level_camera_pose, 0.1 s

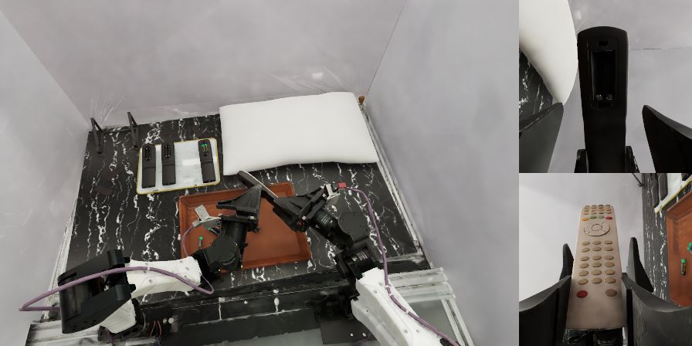R 47 687 321, -73 2 68, 1 100 -3, 48. L -19 689 348, 12 -5 99, 0 -100 -5, 82. Camera 917, -1 85 52, 100 1 0
R512672330427502568501600497048 L495672337512495599500400495082

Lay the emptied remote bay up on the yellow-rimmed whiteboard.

R512672330427502568501600497006 L497672340513495599500400495082
